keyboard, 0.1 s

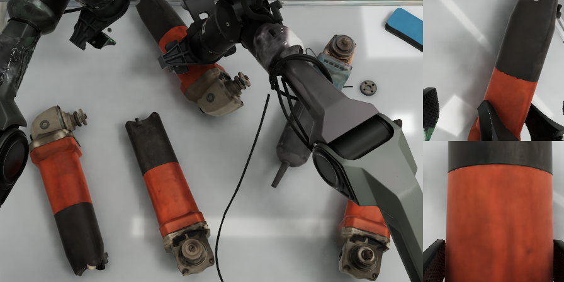R -47 827 487, -38 90 21, 83 24 50, 70. L -147 715 500, 17 94 28, 61 -33 72, 84. Camera 886, -1 93 37, 100 1 0

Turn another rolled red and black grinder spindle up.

R> d6 f8 s6 l2 x41
